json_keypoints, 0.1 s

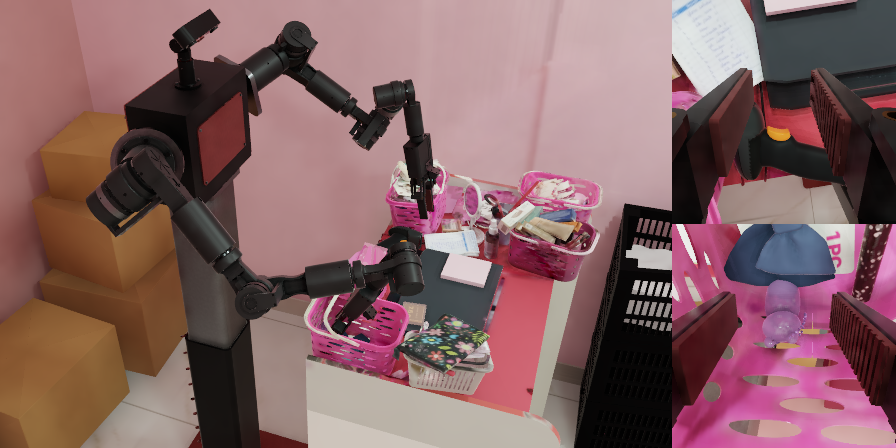R 394 -187 75, -48 14 -86, -7 -99 -12, 57. L 510 249 179, 21 -4 -98, -16 -99 1, 35. Camera 869 -1471 1321, -29 77 -56, 94 35 0
{"right": {"points": [452.6, -203.4, 178.5, 397.2, -149.0, 79.3, 391.7, -224.9, 70.3]}, "left": {"points": [485.2, 253.6, 295.9, 505.8, 221.3, 178.9, 514.8, 275.9, 178.5]}}

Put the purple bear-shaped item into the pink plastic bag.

{"right": {"points": [438.3, -199.5, 155.4, 382.7, -149.8, 55.6, 377.9, -216.4, 47.7]}, "left": {"points": [485.2, 253.6, 296.0, 505.9, 220.7, 179.0, 515.0, 276.5, 178.6]}}
